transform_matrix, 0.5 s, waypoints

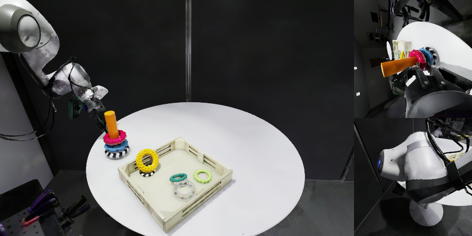R 493 243 82, -1 -81 -58, 1 58 -81, 28. Camera 191 -506 568, 60 64 -49, 72 -69 -2
matrix: -1.000 0.009 -0.005 0.493 0.009 0.582 -0.813 0.243 -0.004 -0.813 -0.582 0.082; gripper: 0.028

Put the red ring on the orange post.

matrix: -1.000 0.008 -0.004 0.493 0.008 0.581 -0.814 0.243 -0.004 -0.814 -0.581 0.082; gripper: 0.043
